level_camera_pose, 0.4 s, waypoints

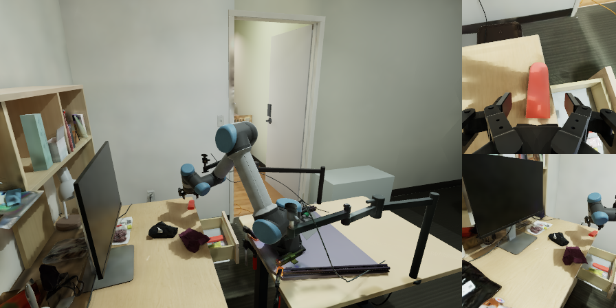R -254 735 1450, -6 85 52, 100 1 9, 69. Camera 813, 0 30 95, 100 0 0
R436684612494585552600501509069

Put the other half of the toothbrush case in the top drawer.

R436698618495585553600501509069
